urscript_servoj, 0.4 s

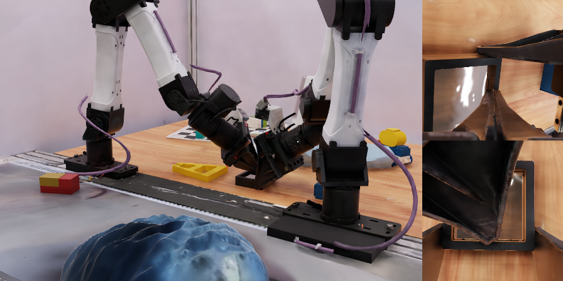R joints 37 79 18 10 -44 -39, 143 -75 19, -6 82 -56, 100 6 -1, 69. L joints -76 97 35 19 -31 -88, 145 -64 36, 64 -48 -60, 15 -69 71, 0. Camera -823 -605 365, 80 56 -23, 58 -82 0
servoj([0.6488, 1.3722, 0.3176, 0.1816, -0.7744, -0.6872]) # right
rq_move(51) # right
servoj([-1.3337, 1.6924, 0.6173, 0.3246, -0.5379, -1.5417]) # left
rq_move(255) # left

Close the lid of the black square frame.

servoj([0.6485, 1.3713, 0.3173, 0.1819, -0.7685, -0.6867]) # right
rq_move(0) # right
servoj([-1.3343, 1.6945, 0.6126, 0.3095, -0.5402, -1.5441]) # left
